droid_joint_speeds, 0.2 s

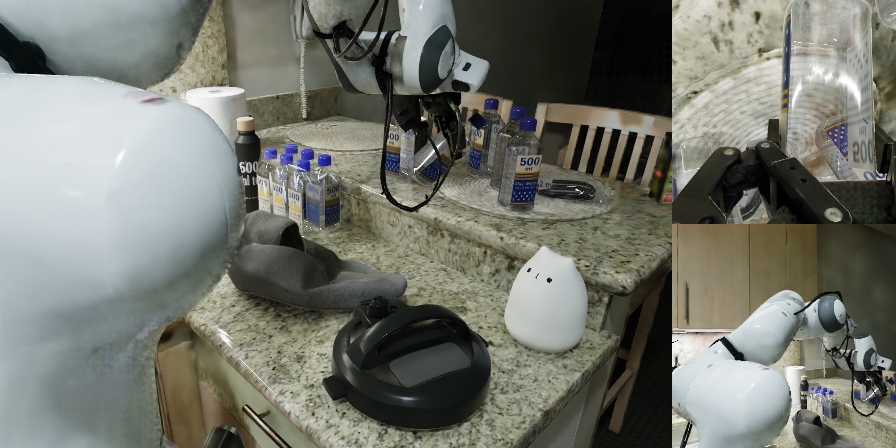R joints 15 48 -11 -77 7 156 52, 861 95 230, 52 -1 -85, 62 69 37, 63. Camera -95 -265 501, 76 51 -41, 56 -83 0

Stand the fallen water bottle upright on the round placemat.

[0.23, 0.16, -0.34, 0.00, -0.35, 0.40, -0.03, 0.75]
